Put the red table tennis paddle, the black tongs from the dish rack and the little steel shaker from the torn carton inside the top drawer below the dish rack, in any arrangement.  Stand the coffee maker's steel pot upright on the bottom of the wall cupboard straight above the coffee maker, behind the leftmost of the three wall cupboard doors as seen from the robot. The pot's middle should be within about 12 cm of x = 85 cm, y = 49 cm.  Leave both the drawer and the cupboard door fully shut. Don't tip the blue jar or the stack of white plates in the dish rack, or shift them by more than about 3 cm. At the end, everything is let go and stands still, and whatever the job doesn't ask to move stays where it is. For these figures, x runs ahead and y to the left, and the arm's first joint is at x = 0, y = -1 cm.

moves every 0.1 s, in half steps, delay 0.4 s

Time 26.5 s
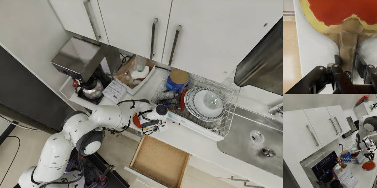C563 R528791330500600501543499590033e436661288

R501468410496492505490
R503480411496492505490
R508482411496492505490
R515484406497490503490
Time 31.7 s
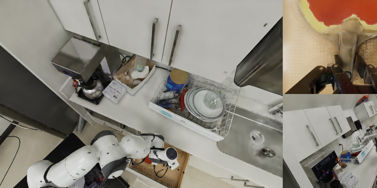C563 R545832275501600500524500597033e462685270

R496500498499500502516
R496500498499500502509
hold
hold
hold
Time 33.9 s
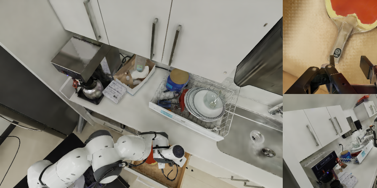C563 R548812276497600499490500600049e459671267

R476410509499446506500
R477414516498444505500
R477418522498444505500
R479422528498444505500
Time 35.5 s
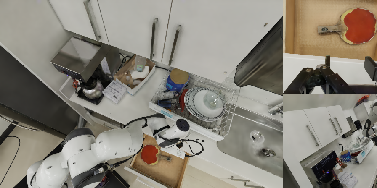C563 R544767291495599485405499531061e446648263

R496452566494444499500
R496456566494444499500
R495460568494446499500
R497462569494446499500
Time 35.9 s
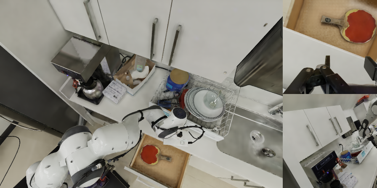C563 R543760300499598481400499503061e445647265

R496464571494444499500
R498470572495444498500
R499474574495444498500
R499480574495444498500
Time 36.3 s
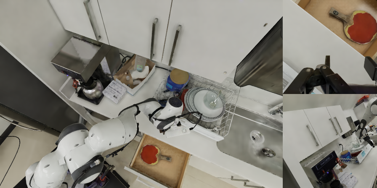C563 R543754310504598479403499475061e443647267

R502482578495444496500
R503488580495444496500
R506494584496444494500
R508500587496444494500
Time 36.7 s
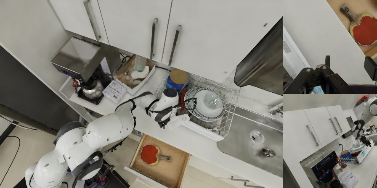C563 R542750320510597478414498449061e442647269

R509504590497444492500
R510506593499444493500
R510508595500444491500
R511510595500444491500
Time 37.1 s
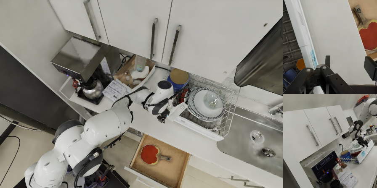C563 R541747329516596479429496430061e440647271

R509512596500442491500
R508512598500442491500
R508512598499442493500
R508510594501446494500
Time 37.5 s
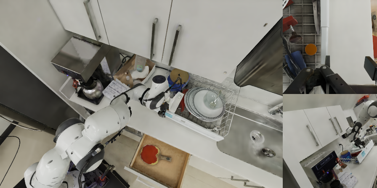C563 R540747342524596483454496411061e440650274

R507510585501452494500
R508510574502460492500
R507508556502472495500
R507506552502476495500
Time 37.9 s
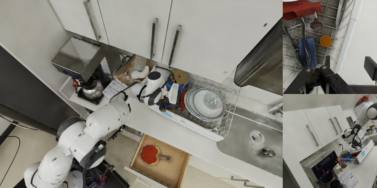C563 R540748354530595489480495402061e441653277

R507504547502478495500
R505504546502480495500
R503506546504482495500
R502506545504482495500
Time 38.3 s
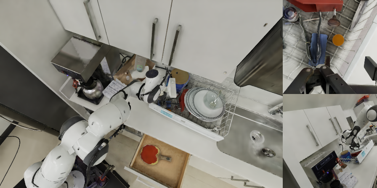C563 R540749361533594493497494400061e442656279

R502506545504482495500
R502506543504482495500
R502506538503486497500
R503506532503490497500
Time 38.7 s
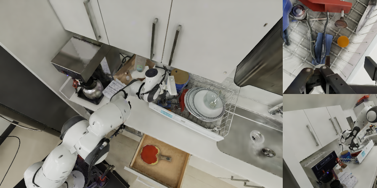C563 R541749365534594496507493400061e442658280

R504506526503494497500
R501504522503496497500
R502504521503496497500
R500504520503496497500
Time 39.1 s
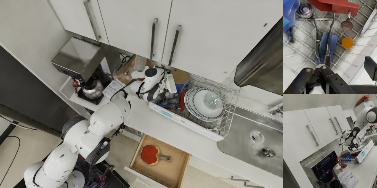C563 R541749367535594498512493401061e443659280

R500504520
R500504513
R500502509
hold
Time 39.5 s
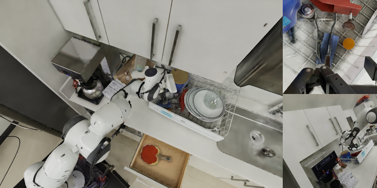C563 R541750369535594499514494401061e443659281

hold
hold
hold
hold
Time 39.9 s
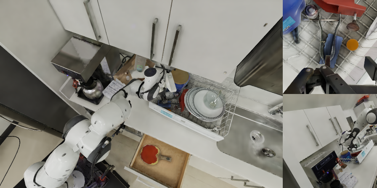C563 R541750371536593500515495401061e443660281

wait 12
R501514503
R503528508
R506552516500502500500
R512570527500504500500
R518584537501506498500
R522592543502508496500
R522572539502508496500
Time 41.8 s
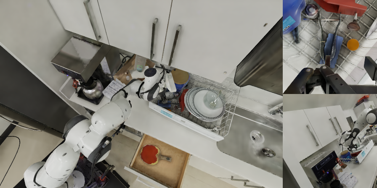C563 R541751371536593500515495401061e443661282

R521570536502508495500
R521564531504508495500
R518548524503506497500
R517546516503506497500
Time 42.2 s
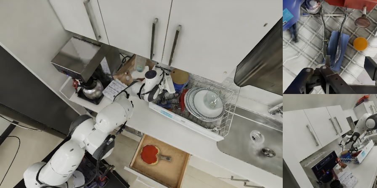C563 R541764374534594499515493401061e445670285

R516542514502506496500
R513538510502506496500
R511536509502504496500
R509530509503504497500
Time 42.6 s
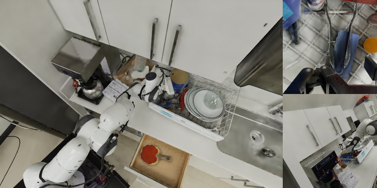C563 R542773377535594499514494401061e446680289

R509526509504504495500
R508522506503506497500
R508520506502506496500
R508518506502506496500
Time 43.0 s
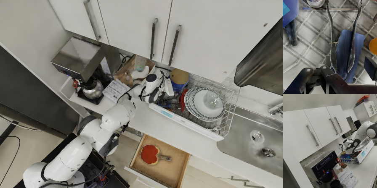C563 R543779378535594498513493401061e447685290

R508516506502504496500
R506516505502504496500
R506510505502504496500
R506506505503504497500
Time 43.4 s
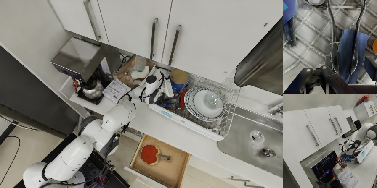C563 R543782378535594499513494401061e447687290

R506504505503504497500
R505504504503506497500
R505504504502506496500
R505504504
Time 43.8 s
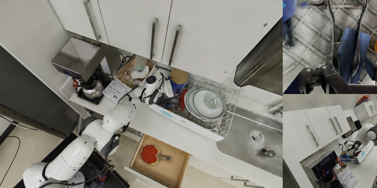C563 R543784378535594499513494401061e447689290

R505504504501504498460
R503502503501502498460
R504502502500502500460
R503500499500500500460
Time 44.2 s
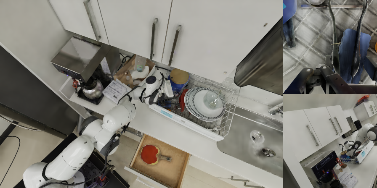C563 R543784378535594499513494401061e447689290

R501500498500500500460
R499502497500500500469
R499500497499500502470
R499500497500500500470
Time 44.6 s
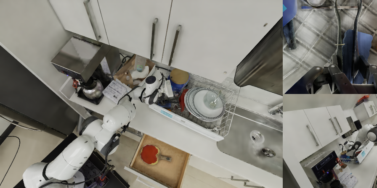C563 R544785379536593499511495401036e447690291

R499500497500500500470
hold
hold
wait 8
R496498498
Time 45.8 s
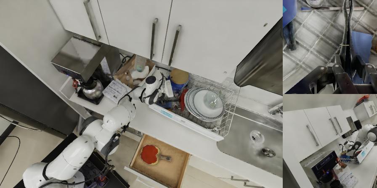C563 R544785379537593499511495401030e447691291

R497498497
R497498497
R497498497
hold
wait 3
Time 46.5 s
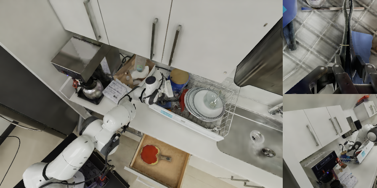C563 R544785379537593499511495401030e447690291

R497482501
R496466500
R494436499
R490412498
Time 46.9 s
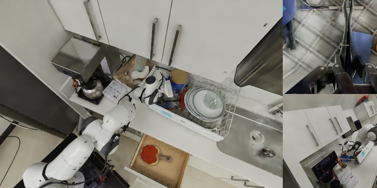C563 R544785378537593499511495401030e447689291

R487380490
R485358480
R481348465
R477344454498500505490
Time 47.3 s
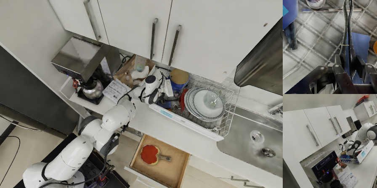C563 R544780379537593500511495401030e447686290

R471368423497498507490
R468390397498496508490
R466434386498494508490
R466466388498494508490
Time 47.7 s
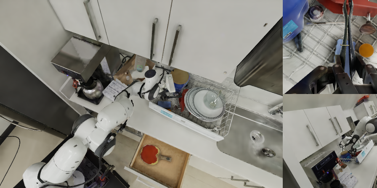C563 R545760377539592500510495401030e445672287

R466486396501494507490
R470496431502492505490
R474498437503492503490
R479496435503492503490
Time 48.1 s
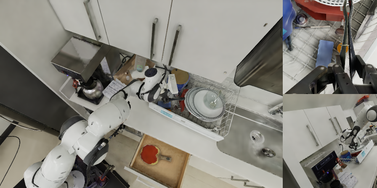C563 R544745365539592498508494401030e442656279

R483494426504494502490
R491490443504494502490
R493490439503496499490
R493494438503498499490
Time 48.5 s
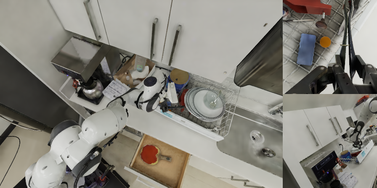C563 R541745348537593497508493401030e438645270

R495498429501500498490
R501496445
R504498443502502496490
R505502441502504495490
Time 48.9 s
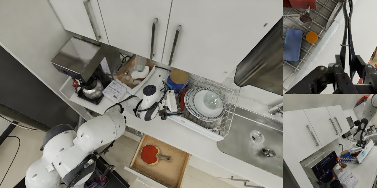C563 R539746336535593496506494400030e436639264

R506506430502508495490
R508502449502508495490
R508504449502512495490
R511508448503516493490
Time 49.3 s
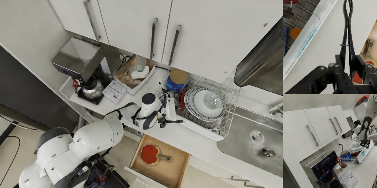C563 R537749324535594495503493400030e434635260

R512514440503518493490
R514508454503514493490
R517512453501516494490
R518514451502520492490
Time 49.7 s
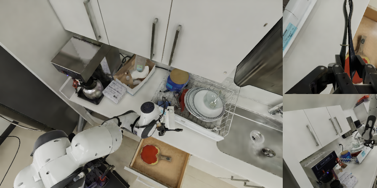C563 R536753312535593492497493400030e432633257

R519520443502522492490
R519512458502516492490
R520514456502518492490
R521516455502520492490
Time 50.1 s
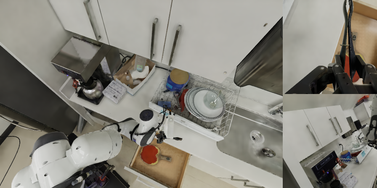C563 R535757303535593489488493401030e432632255

R523522445502522492490
R526514461501516494490
R527520460499518493490
R530526459500518491490
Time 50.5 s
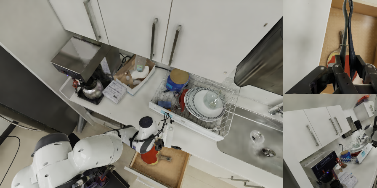C563 R534763290534593484474493404030e432632254

R531536451500520491490
R534530465499516493490
R535540467499514493490
R538546469500514491490
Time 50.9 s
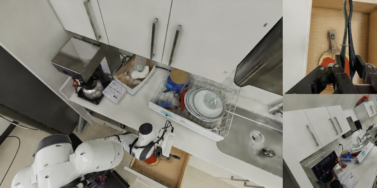C563 R532767280533592480463493407030e433632253

R539556463500516491490
R538546474499510493490
R540554479499508493490
R543562482497506492490
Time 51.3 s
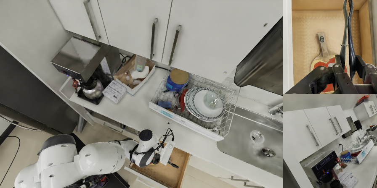C563 R531772271531592476454493412030e435633253

R545574479497508492490
R547560489497504492490
R553568495497500492490
R558574502497498492490
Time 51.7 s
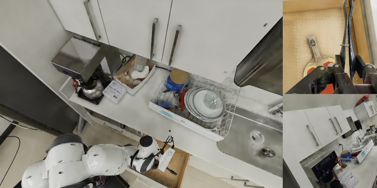C563 R530782262529592474445494417030e439637254

R559586505495496491490
R559570510495496491490
R559578511495494491490
R560582512495494491490
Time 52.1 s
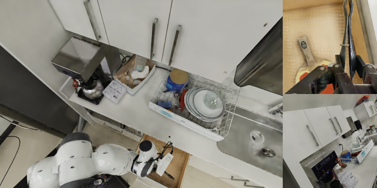C563 R529792257528592473441494420030e444643257

R560592512497492492490
R560576512497492492490
R560580514497492492490
R559576516495490491490
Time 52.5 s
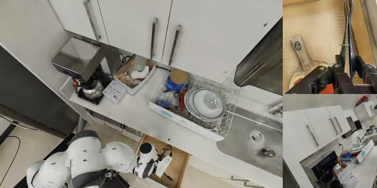C563 R528802255527592472439494421030e449650261

R558572518495490491490
R555566519494490493490
R554550520496490494490
R554542522497490492490
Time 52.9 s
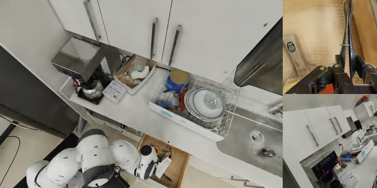C563 R529814254527592472438494421030e454660265

R553538524499492493490
R549536522499492493490
R549534522499492493490
R546534523499492493490
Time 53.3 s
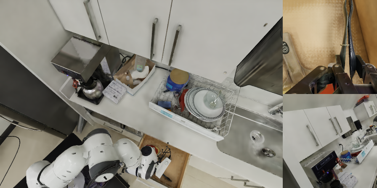C563 R530822253527592471439493421030e457668268

R547532522499492493490
R545532523498492495490
R545528523496490494490
R545522523498492495490
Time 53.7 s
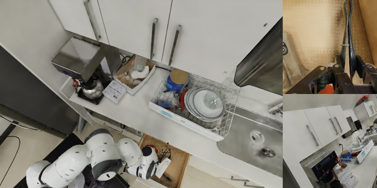C563 R530826253528592471439494421030e458671269

R544518524499492493490
R544514524499492493490
R542514524499492493490
R542512524498492495490
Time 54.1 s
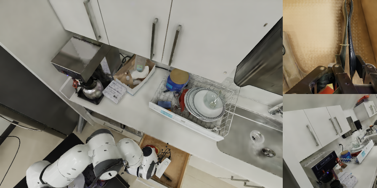C563 R531828253528592471439494421030e459674269

R540512523498492495490
R535506520498494495490
R526500514500496496490
R516496507
